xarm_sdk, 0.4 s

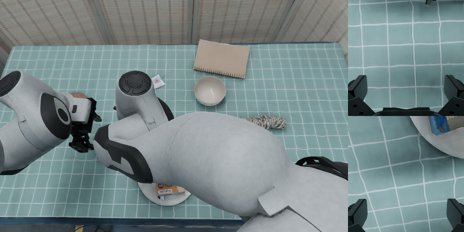R 477 163 83, 0 20 -98, -100 9 2, 85. L 456 274 106, 3 -26 -97, -100 -4 -2, 85. Camera 213 -20 855, 40 6 -92, 9 -100 -3
right.set_servo_cartesian([477.1, 163.3, 82.7, 178.8, 11.2, -95.2])
right.set_gripper_position(846)
left.set_servo_cartesian([456.0, 274.3, 105.9, -178.7, -14.9, -88.2])
left.set_gripper_position(849)

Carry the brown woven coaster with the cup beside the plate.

right.set_servo_cartesian([506.7, 217.2, 88.1, 179.6, 7.3, -101.1])
right.set_gripper_position(849)
left.set_servo_cartesian([487.1, 330.0, 108.7, -179.4, -12.5, -92.1])
